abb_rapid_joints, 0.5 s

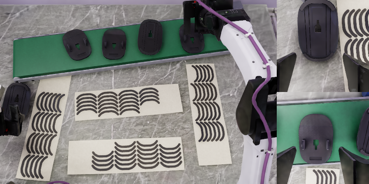R joints 10 130 113 -32 2 2, 570 -208 108, 66 8 -74, 13 -99 1, 79. L joints 32 60 21 -5 30 28, 260 380 61, 80 -10 -59, -15 -99 -3, 85. Camera 2 -5 863, 39 -1 -92, 3 -100 2
T_ROB_R: MoveAbsJ [10.0,129.8,113.5,-32.0,2.0,1.7], vmax, fine, tool0;
T_ROB_R: g_MoveTo 79.3;
T_ROB_L: MoveAbsJ [31.6,59.6,21.0,-5.3,30.1,27.8], vmax, fine, tool0;
T_ROB_L: g_MoveTo 85.3;

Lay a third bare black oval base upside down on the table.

T_ROB_R: g_MoveTo 78.9;
T_ROB_L: MoveAbsJ [31.7,63.5,17.9,3.0,31.3,28.2], vmax, fine, tool0;
T_ROB_L: g_MoveTo 86.0;
